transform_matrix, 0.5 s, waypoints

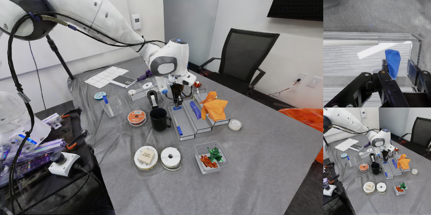R 680 -236 44, 1 3 -100, 41 91 4, 35. Camera 307 -658 536, 40 62 -67, 81 -58 -6
matrix: -0.910 0.414 0.013 0.680 0.414 0.909 0.035 -0.236 0.003 0.037 -0.999 0.044; gripper: 0.035

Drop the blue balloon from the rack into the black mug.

matrix: -0.914 0.406 0.016 0.684 0.407 0.913 0.027 -0.240 -0.003 0.031 -0.999 0.026
